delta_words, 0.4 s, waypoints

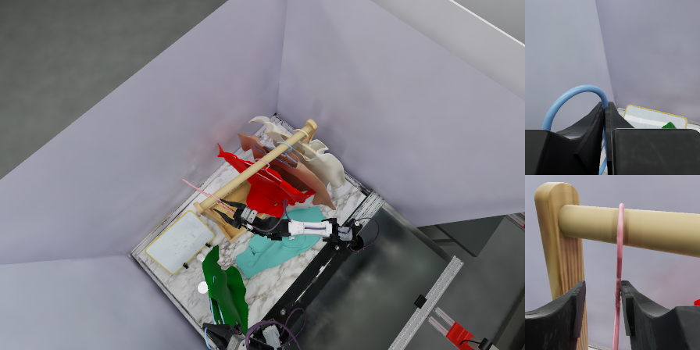R -161 968 153, -82 -40 41, 46 -3 89, 37. L -163 843 -220, -90 -19 40, 39 11 92, 5. Camera 1478, 0 96 27, 100 0 0

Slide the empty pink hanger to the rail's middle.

R right 1 down 6 away 13 tipnear 1 cw 2 tipright 2 open 1 L right 5 up 12 near 15 tipaway 2 ccw 1 tipleft 2 close 5
